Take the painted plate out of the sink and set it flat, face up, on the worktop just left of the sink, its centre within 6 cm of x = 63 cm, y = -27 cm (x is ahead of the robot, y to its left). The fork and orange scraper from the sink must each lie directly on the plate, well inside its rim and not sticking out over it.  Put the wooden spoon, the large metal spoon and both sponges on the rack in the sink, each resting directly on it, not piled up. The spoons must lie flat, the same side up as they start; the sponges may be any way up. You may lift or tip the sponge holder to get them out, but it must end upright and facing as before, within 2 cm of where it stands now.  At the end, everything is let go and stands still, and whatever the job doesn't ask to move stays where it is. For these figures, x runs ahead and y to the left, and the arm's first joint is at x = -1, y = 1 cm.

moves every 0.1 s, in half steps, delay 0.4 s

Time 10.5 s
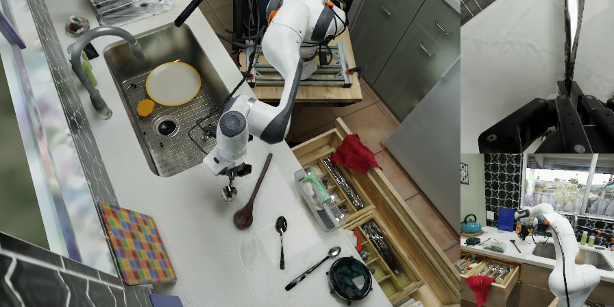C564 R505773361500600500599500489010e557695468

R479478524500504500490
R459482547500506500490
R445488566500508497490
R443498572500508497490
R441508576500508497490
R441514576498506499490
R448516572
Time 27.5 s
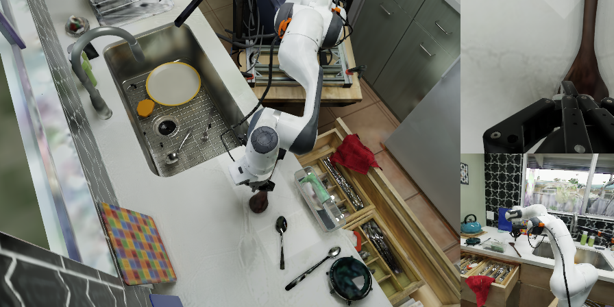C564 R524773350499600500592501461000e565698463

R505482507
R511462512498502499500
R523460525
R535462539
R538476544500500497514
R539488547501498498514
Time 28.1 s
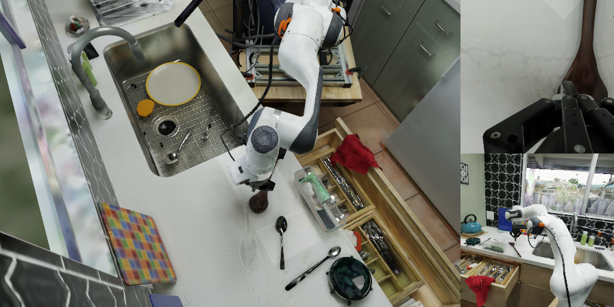C564 R524772350499600500592501461000e565697464

R537494546500498500526
R537496543497498500516
R529500531496500502514
R526496528496500502518
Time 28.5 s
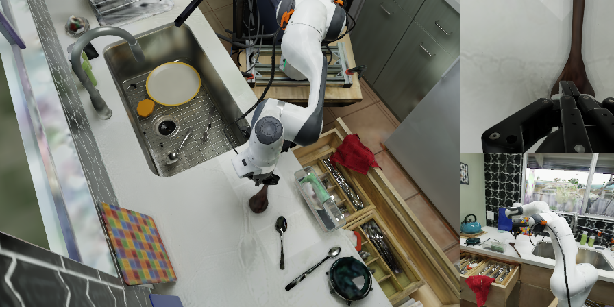C564 R528766354501600501592500461012e567692467

R523494525496502502511
R523494523495502503509
R520494520495502503500
R517498514495502503500
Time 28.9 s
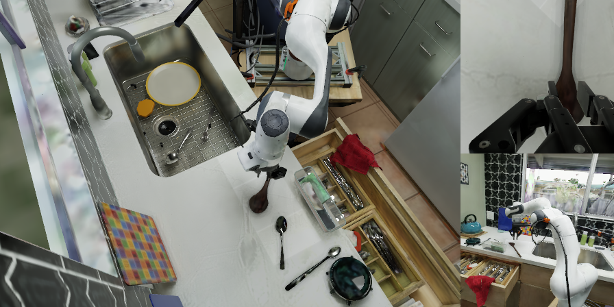C564 R532765359502600502593499462030e569686472

R514504512495502503500
R511512509495502503500
R511516509495502503500
R509518508495502503500
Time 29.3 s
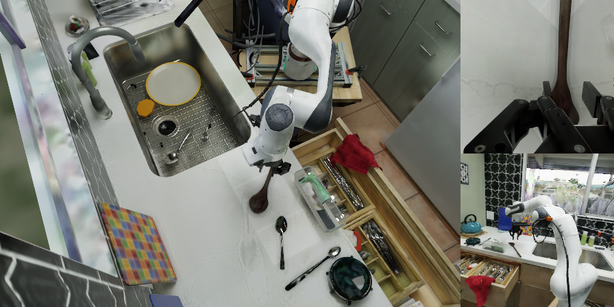C564 R535763363502600502593499462039e570683475

R507514504495502503500
R504508501495502503500
R504504498495502503500
R503504497495502503500
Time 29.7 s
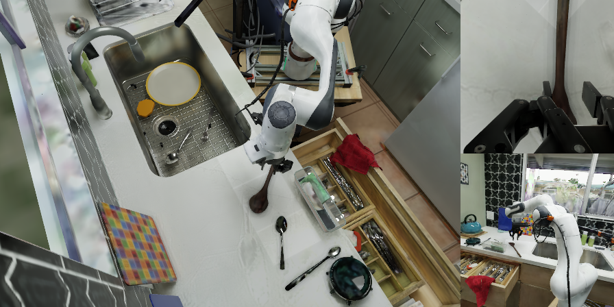C564 R536765364502600502593499462039e571681477

R501504496495502503500
R501504496495502503500
R500502497
hold
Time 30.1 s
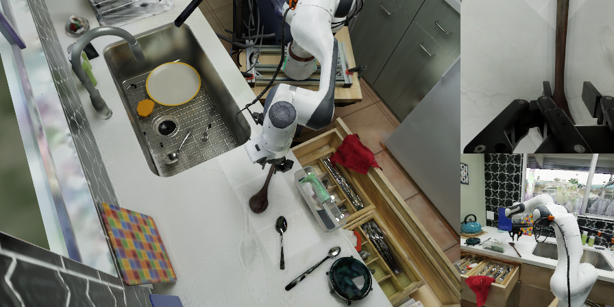C564 R537765365502600503593499462039e571681477

hold
hold
R497500500
R496502499
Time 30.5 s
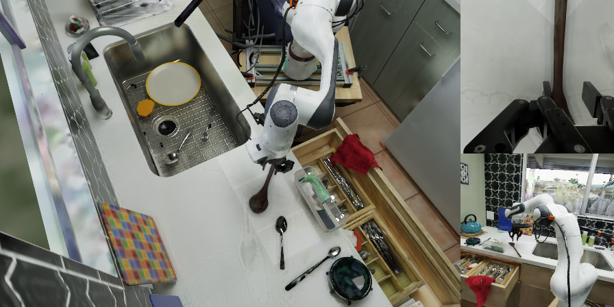C564 R537766364501600500592499461039e572680478

R496502499
hold
hold
hold
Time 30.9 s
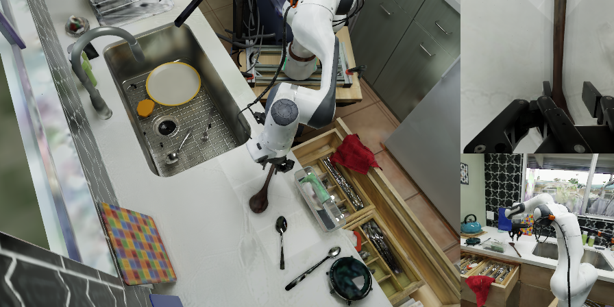C564 R537765365501600500592499461039e572680478

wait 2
R500532497
R497562497500498500500
R497572497
R497574497
R498566496
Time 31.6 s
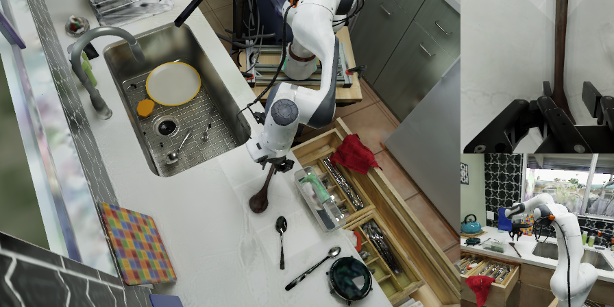C564 R537766365500600500592500461039e572680478

R498554496
R498546496
R498538496500496500500
R498534496
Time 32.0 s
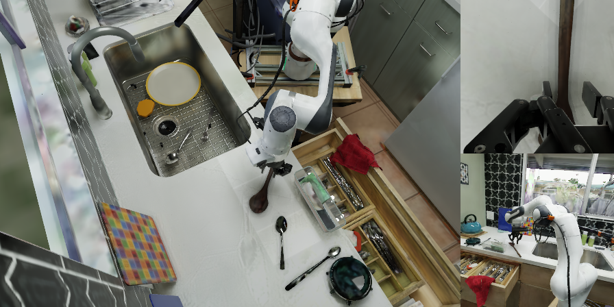C564 R537776365500600500592500461039e572681477

R500530494
R498528493
R498522493
R497518495
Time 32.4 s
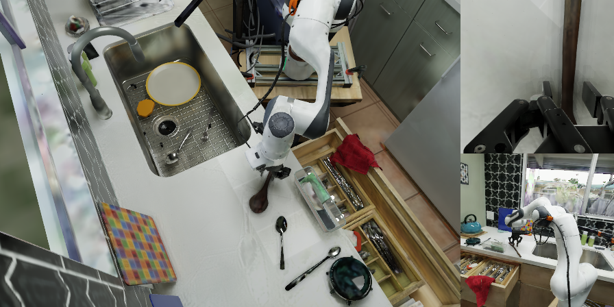C564 R537782365500600500592500461039e571682476

R497514495
R498514496
R498512496498496499460
R498510496498496499460
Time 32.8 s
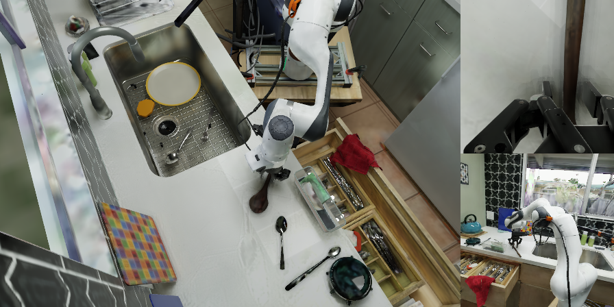C564 R537785365500600500592500462039e571683475

R498508496498496499464
R498506496500496500473
R500506497501496498483
R500506497501496498485
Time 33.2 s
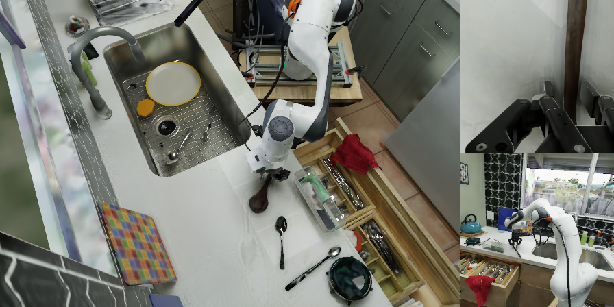C564 R537785365500600500592500462027e571683475

R500506497501496498486
R500506497501498498486
R500506497
R500506497
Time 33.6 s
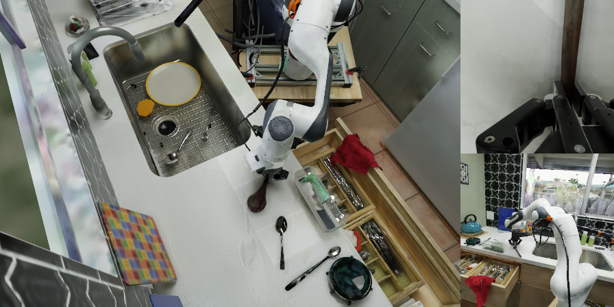C564 R537785365500600500592500462014e571683475

R500506497
R500506497
R500494497
R498482499
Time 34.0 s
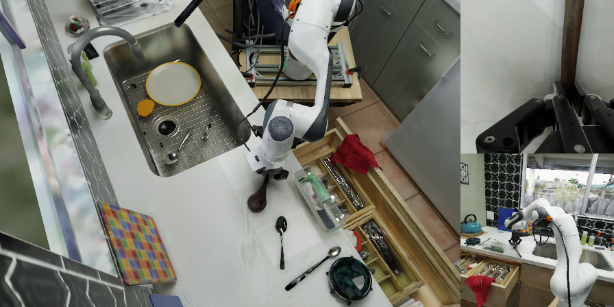C564 R537785364500600500593500463014e571683475

R500460500
R500438500
R500422503
R500414506
R502430510
R502448515
R502464515
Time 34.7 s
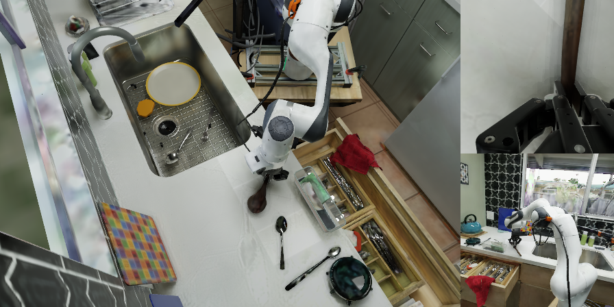C564 R536782363500600500593500463014e571683474

R503474518
R502476515
R502476515
R501476514
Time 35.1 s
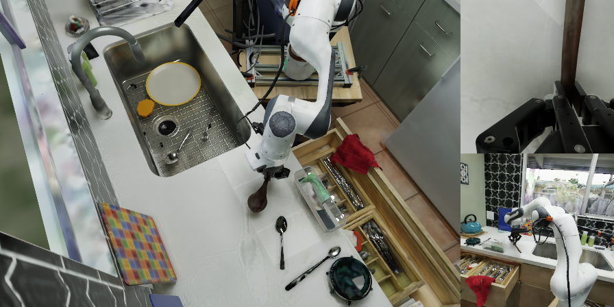C564 R536776362500600499593500463014e571683475

R501480511
R502488507
R502498504
R503506503
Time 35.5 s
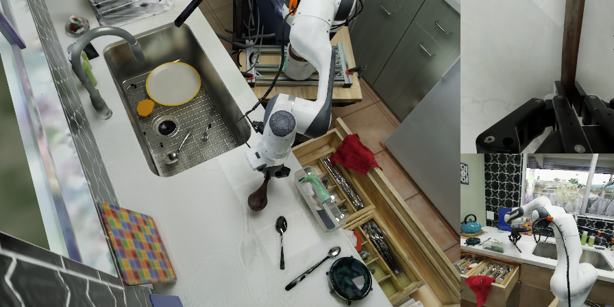C564 R536775363500600500593500463014e571682476

R504508501
R503508500
R503504500
R503502497
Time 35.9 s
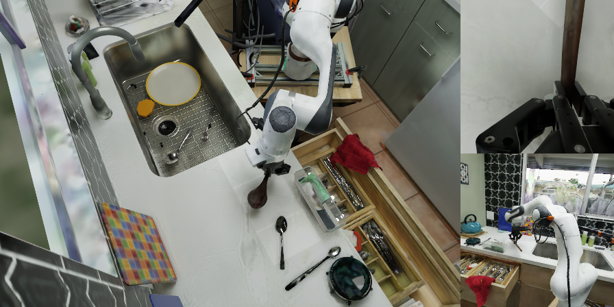C564 R536772364500600500593500463014e572681477

R501502496
R501500496
hold
hold
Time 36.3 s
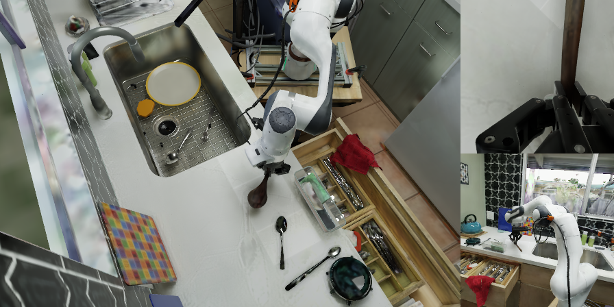C564 R536773365500600501593500463014e572681477

hold
hold
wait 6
R486492509
R473480519
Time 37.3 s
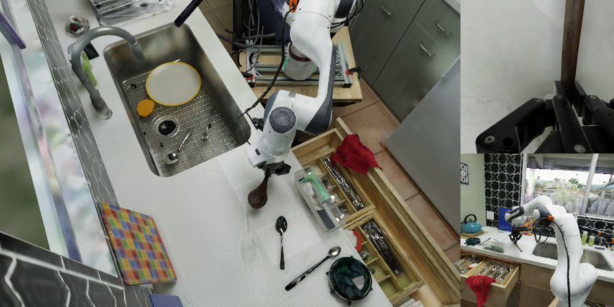C564 R536773364500600500593500463014e571681477

R448480535498504499490
R431482549
R429488554500504497490
R426496557500506497490
R426502557500506497490
R433504553498506499490
R430506553498506499490
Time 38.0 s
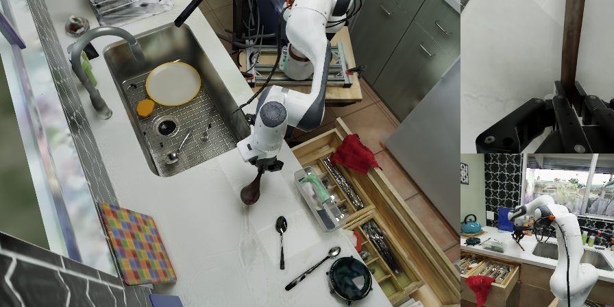C564 R527771369501600500592499460014e569680479

R429506554498508499490
R434506551498508499490
R431506551498510499490
R430506553497512497490
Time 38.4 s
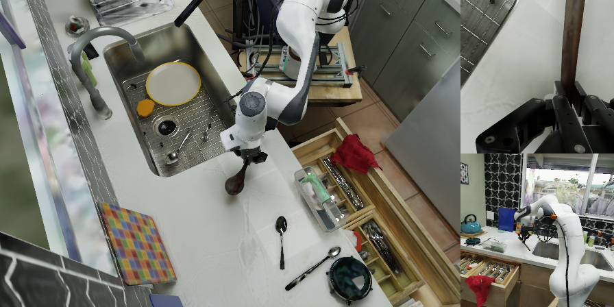C564 R516772376502600500590498456014e566678482

R433504550497514497490
R431504551497516497490
R428506552496518499490
R434506548496518499490
